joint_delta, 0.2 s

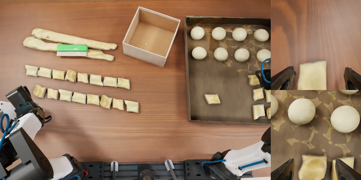R joints -44 104 64 -22 -30 -45, 353 -478 86, 63 8 -77, 13 -99 0, 52. L joints 33 88 28 3 -31 -38, 211 488 40, 12 69 -72, 99 -17 0, 62. Camera 38 27 919, 29 0 -96, -2 -100 -1

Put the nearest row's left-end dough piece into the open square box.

R500500500500500500501 L507549462558505506501
